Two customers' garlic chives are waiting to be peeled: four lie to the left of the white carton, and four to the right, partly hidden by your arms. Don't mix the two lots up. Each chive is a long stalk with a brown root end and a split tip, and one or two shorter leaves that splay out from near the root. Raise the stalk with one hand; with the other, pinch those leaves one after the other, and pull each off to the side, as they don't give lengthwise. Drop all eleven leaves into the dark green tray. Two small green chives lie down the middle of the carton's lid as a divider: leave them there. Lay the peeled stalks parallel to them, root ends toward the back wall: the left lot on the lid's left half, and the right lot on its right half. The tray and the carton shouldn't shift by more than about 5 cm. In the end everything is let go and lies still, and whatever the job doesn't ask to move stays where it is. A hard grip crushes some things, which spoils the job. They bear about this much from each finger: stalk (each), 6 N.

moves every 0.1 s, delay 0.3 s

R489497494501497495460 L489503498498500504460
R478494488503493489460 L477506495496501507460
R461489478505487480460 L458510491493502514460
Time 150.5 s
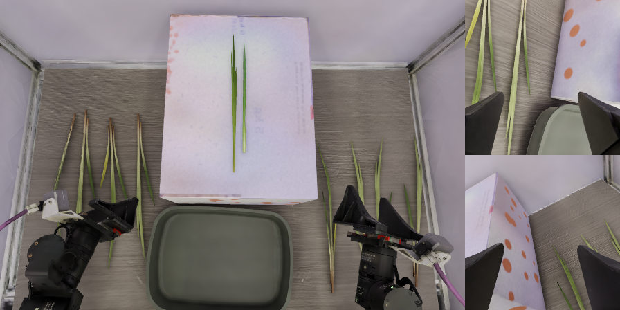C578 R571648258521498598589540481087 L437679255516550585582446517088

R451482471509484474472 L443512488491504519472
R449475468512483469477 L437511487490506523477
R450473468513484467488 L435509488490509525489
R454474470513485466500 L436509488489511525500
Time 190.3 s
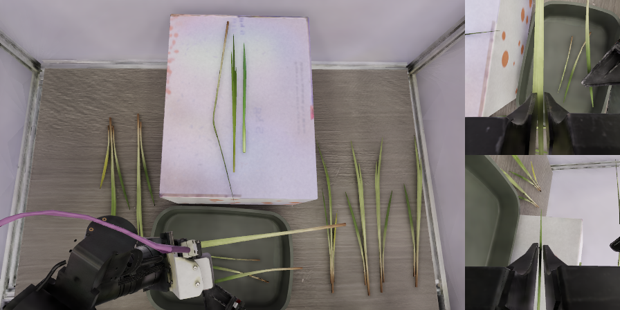C578 R485671214418536544485412544005 L487639239571566524528504404006

R484550502462511499500 L500493561493452493500
R485544500465509499500 L498495557493452493500
R489533498472507500500 L497497550494452493500
R491525497477505500500 L498499545494452492500
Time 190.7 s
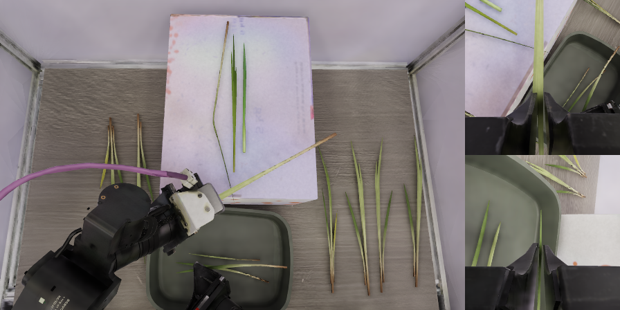C578 R479686217425553539491433574005 L490637255562564544563493423006

R495514495485504500500 L497501540495452492500
R497507495490502500500 L495502538497451492500
R499502495494501500500 L493508542496452493500
R500501497496501500500 L491513546496453494500
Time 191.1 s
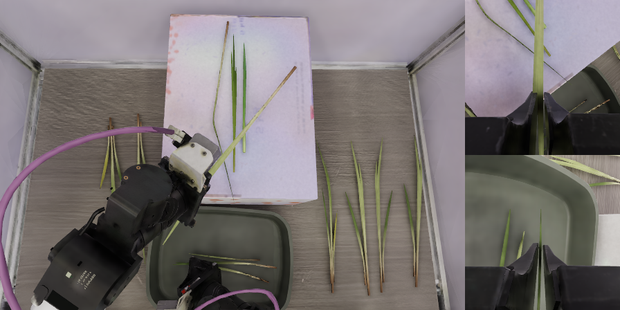C578 R477694217427560532495448585005 L492638265546565560586481453006

R500500498497501500500 L489521551494462497500
L485531550492472500500
L482531541492481503500
L479527533493487504500
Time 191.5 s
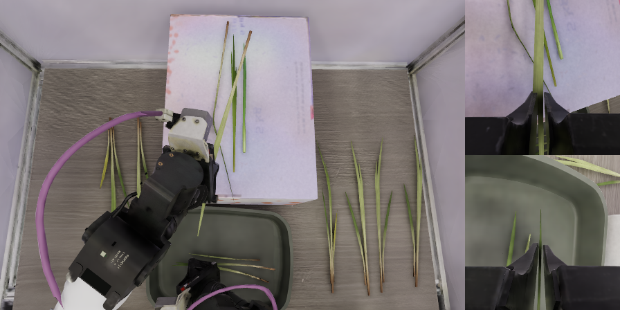C578 R477694217426560531495450587005 L494640275530565570595472484006

L478516520495490505500
L482507511498493504500
L485503505499494504500
L485503505499495504500
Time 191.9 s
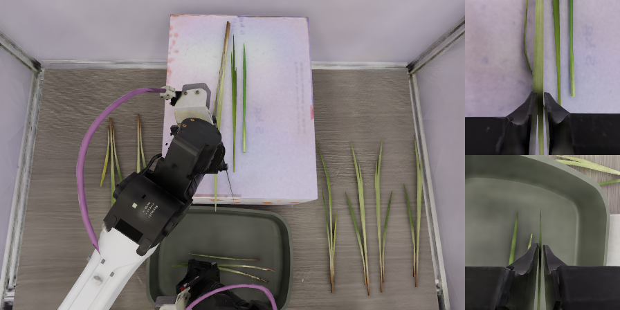C578 R477694216427561530496452588005 L494649285523570568596471497006

L486503504499495505500
L486503504499495505500
L487503505500496504500
L488505505500496504500
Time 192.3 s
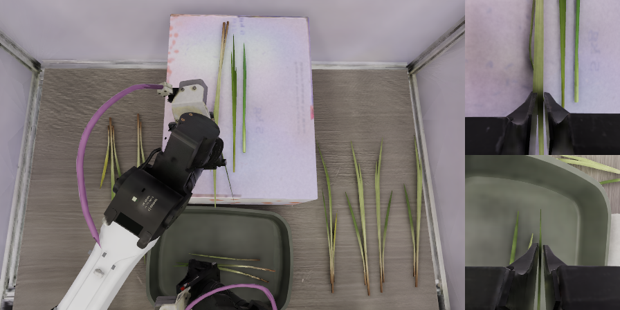C578 R477694216427561530496452588005 L494649285523571567596471498006

L491506504500497503500
L495505502499498503500
L500505500
L501504499
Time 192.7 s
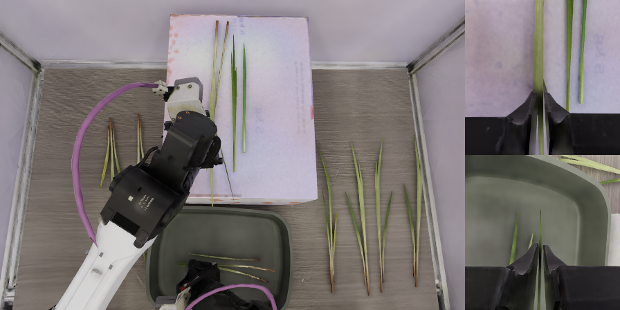C578 R477694216427561530496452588005 L491648286519571568596473502006

L502500499
L501496499
L501496499
L501496499
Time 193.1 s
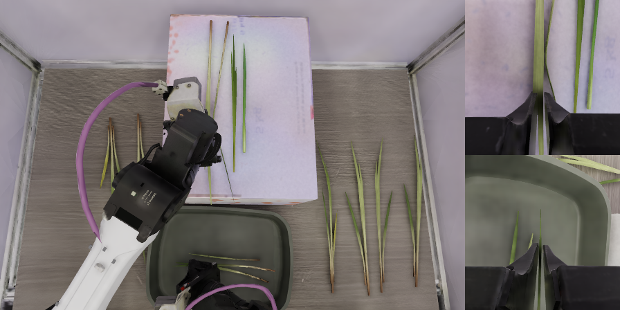C578 R477694216427561530496452588005 L490650287516572567597475503006

L501497500
L501497501
L501497501
L501498501
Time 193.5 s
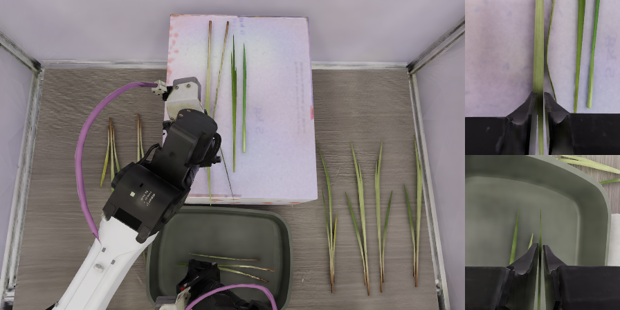C578 R477694216427561530496452588005 L490650286516572567597475503006

hold
hold
hold
R499498500500500500517 L499498500501501499514
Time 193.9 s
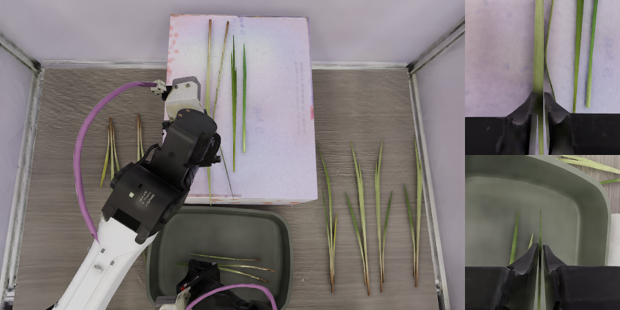C578 R477694216427561530496452588005 L490649287516572568597475503006

R499496500500500500517 L498495500502501499511
R499482500500500500514 L497483500505501499509
R500468500 L497470498509501499500
R507461498508497501500 L495455493513501499500
R515458496516495503500 L493442489517501499500
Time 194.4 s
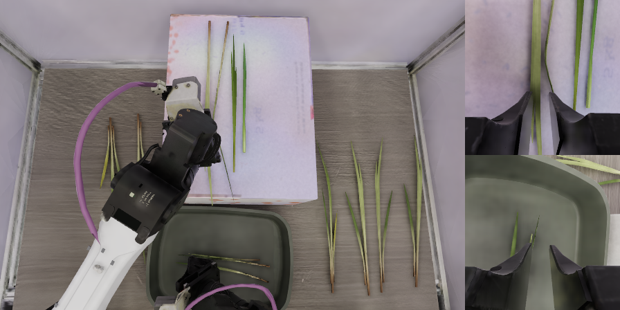C578 R476692217427561530496452588021 L490650287516572568597475503017

R525459493526492503500 L476446481514501501500
R531465492532491502500 L463459474509501504500
R530467491537490503500 L445477467503501508500
R526462493540490505500 L433489465500501510500
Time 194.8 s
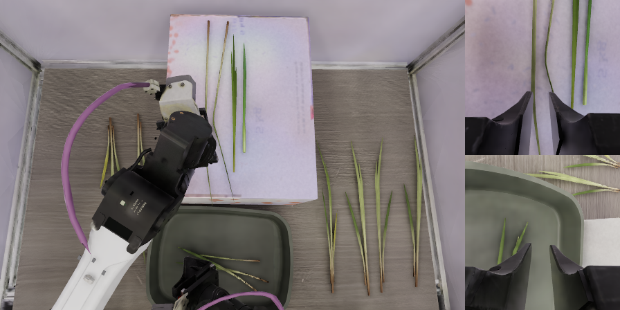C578 R478679217422553534496443582021 L487640285516566574597474502017

R524457495542490506500 L424504464498501511500
R523454496543490507500 L425512460497503511500
R523453495543489508500 L437526459498505509500
R523454494542489507500 L446536462499506508500
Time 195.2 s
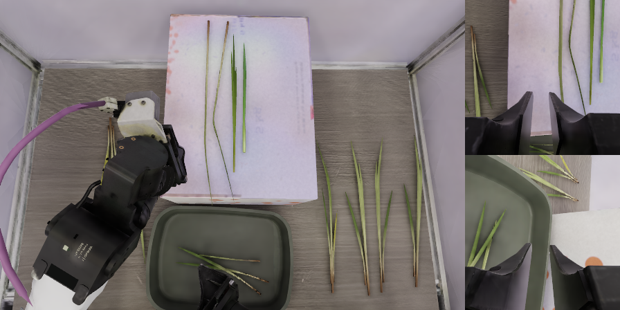C578 R487670215416537540491418557021 L468636275509567574598482504017

R521458494538490506500 L458550467500506506500
R519462494534491506500 L465556473501506504500
R514473493527492504500 L470559477503506503500
R510483492522493502500 L471559480504506502500
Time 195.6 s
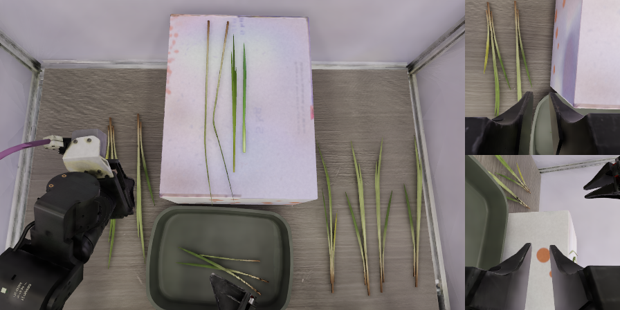C578 R494654214410511542495402517021 L445651259501573568600493506017

R505493492514494500500 L472558481505506502500
R502501493508496499500 L473556483506506502500
R501506495504497499500 L477550486506506502500
R501509496 L480544489506506502500
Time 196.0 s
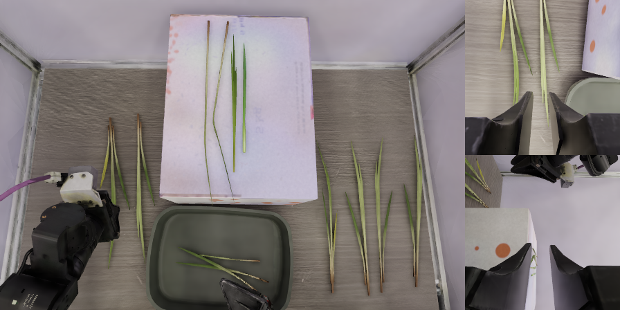C578 R497646214408500538499400496021 L433673249498576565600497506017

R501510497 L486531494507506501500
R502511498 L491523497507506501500
R502510498 L498511502506506500500
R501505499 L502503504506506500500
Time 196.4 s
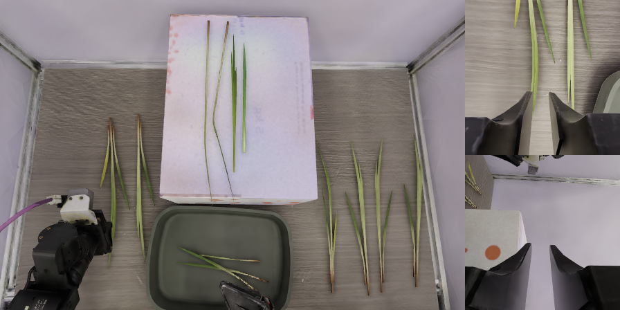C578 R497645213407498536499400493021 L426687243496576565600500506017

L504499505505505499500
L504501502503505499500
L503503500502504499500
L503503498501504499500
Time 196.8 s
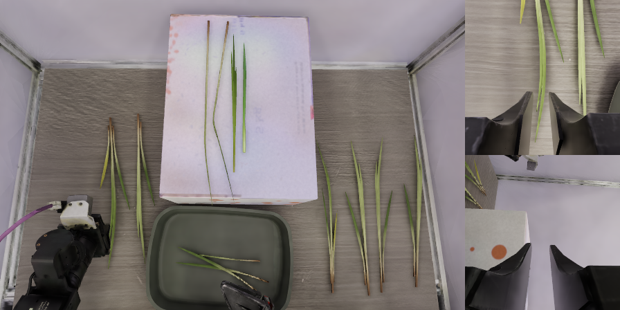C578 R498648213407500536498400494021 L424689243497573568600500504017

L503503498501503499500
L502501499
hold
hold
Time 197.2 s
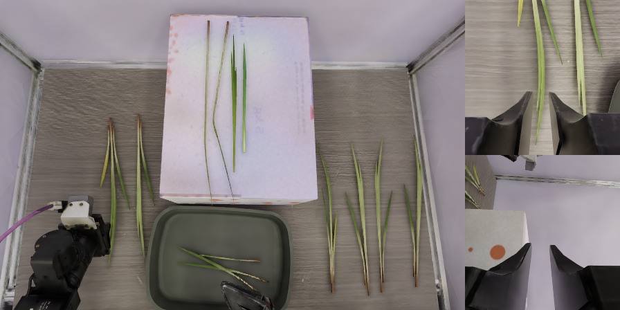C578 R498648213407499536498400493021 L425690243500573569600499501017

hold
hold
L501514502499499500520
L501525504499499500520
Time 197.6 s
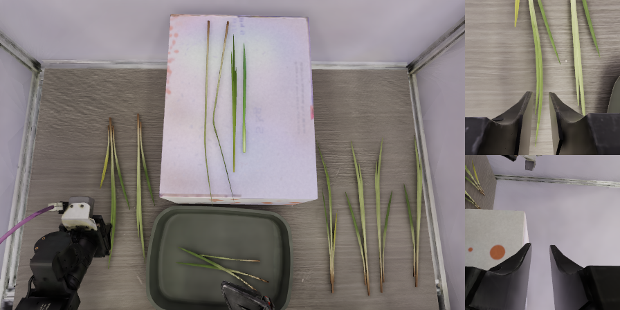C578 R498648213407499536498400493021 L425690243501572569600499500017

L502533506499499500515
L501525506
L500516510
L501510512504498500500
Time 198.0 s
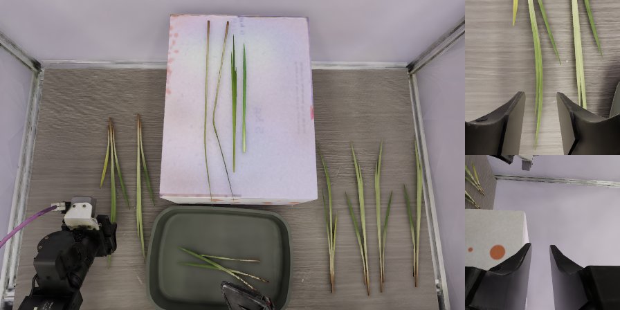C578 R498648213407499536498400493021 L425696243501574568600499500037

L501512511503498500500
L501514507
L501511507
L501509507
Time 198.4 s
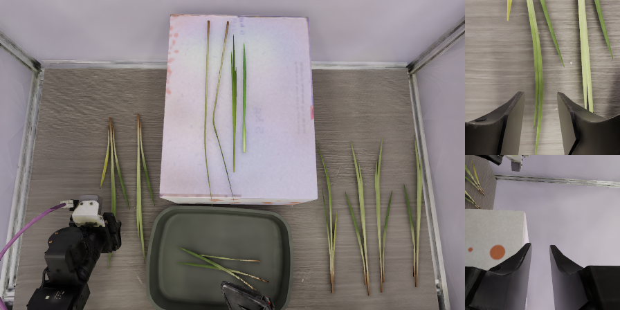C578 R498648213407499536498400493021 L425701244501573569600499500037

L501510506
L501511505
L501510504
L501507503
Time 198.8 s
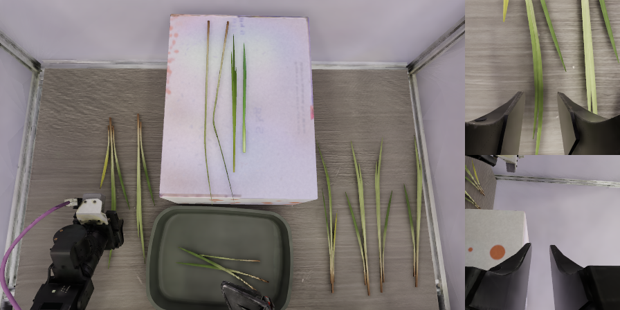C578 R498648213407499536498400493021 L425705246501572569600499500037

L501504503
L501502502
L501503501
L501504500
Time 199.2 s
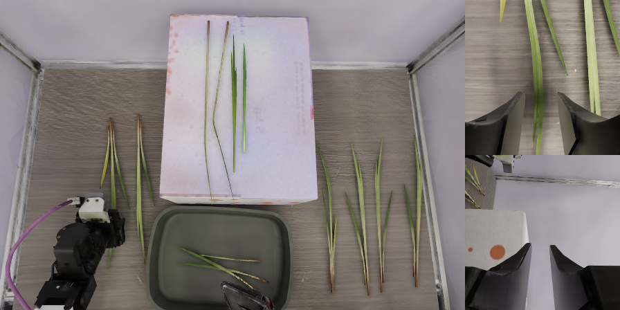C578 R498648213407499536498400493021 L425706247501572570600499500037

L501504499
L501503499
hold
hold
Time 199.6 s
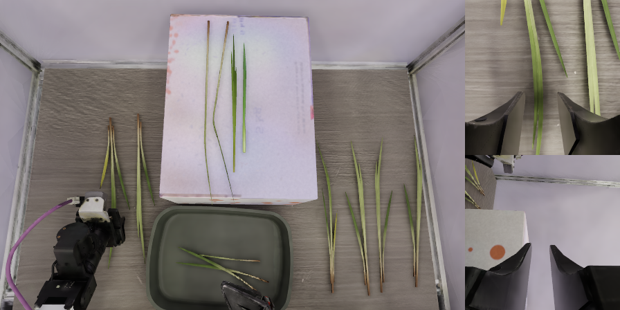C578 R498648213407499536498400493021 L425707247500572570600499500037

hold
hold
hold
R500501500500500500531 L500500500500500500469
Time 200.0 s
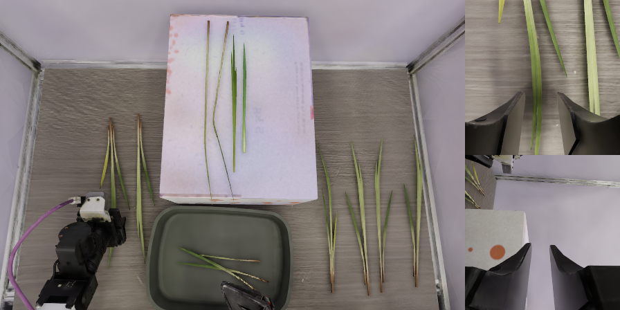C578 R498648213407499536498400493021 L425707247500572569600499501037

R500501500500500500531 L500500500500500500469
R500501500500500500522 L500500500500500500478
hold
hold
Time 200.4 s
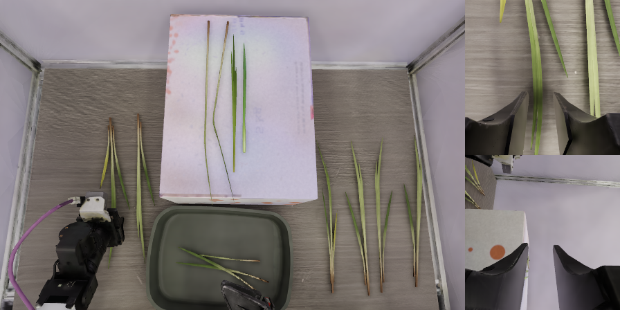C578 R498648213407499536498400493050 L425707247499572569600499502006

hold
L501500500500501500507
L501487500502501500500
L500473500504501500500
L501448499507502500500
L502426500510503500500
L504411499511508499500
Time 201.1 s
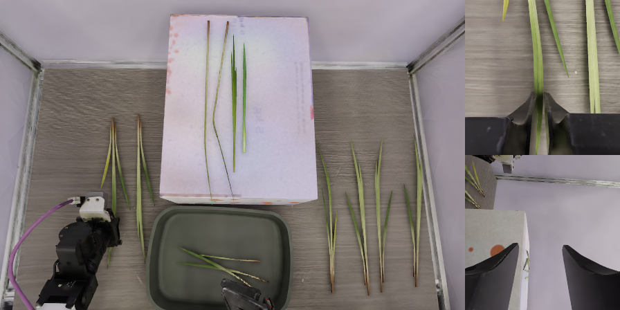C578 R498648213407500536498400494052 L425706247499572569600499502005

L505411492510512499500
L507419483506517499500
L507425477503520499500
L512426475502524499500
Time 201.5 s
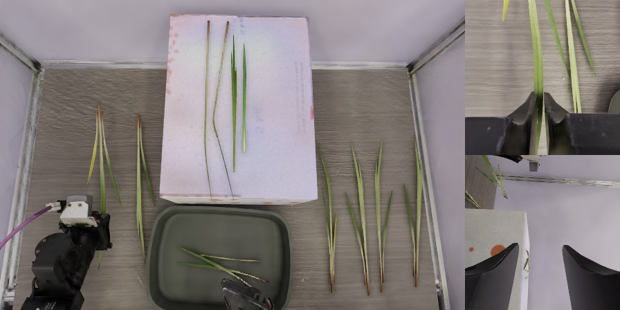C578 R498648213407500536498400494052 L426680249503559580600498498005

L518425474503528499500
L533434471501535499500
L544442469499541500500
L556463469495545502500
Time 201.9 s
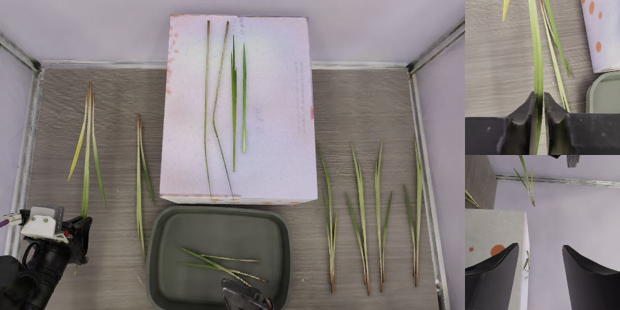C578 R498648213407499536498400493052 L428652245519552583598497479005

L561480470492547503500
L566499470488547505500
L564505471488546506500
L561505472490545506500
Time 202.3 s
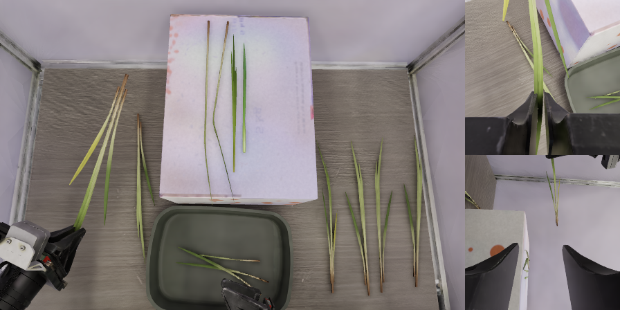C578 R498648213407499536498400493052 L442638240547554570583499444005

L558501472491544505500
L556499472492543505500
L555499472492543504500
L549499473492539504500
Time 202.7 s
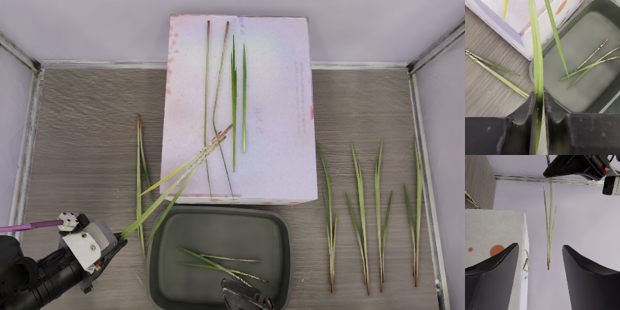C578 R498648213407499536498400493052 L459641236565564541557495418005

L543499473492535503500
R499497503 L532497476493528501500
R497494506500499499500 L523496477494522500500
R495491511 L512494480495515498500
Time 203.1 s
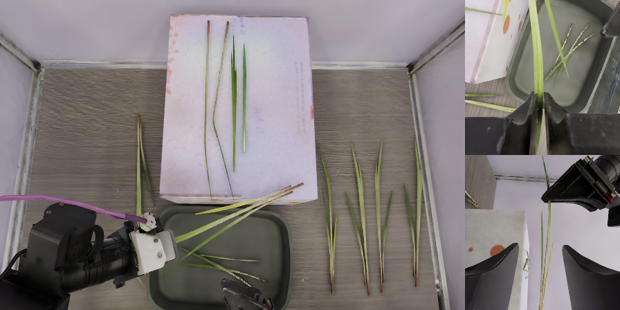C578 R498648213407499536498400493052 L478643232569571508521491403005

R492485515 L505492483496510497500
R490482515 L502491485497507497500
R489482515501498502500 L502491487497505496500
R490486512501497502500 L502491488498505496500
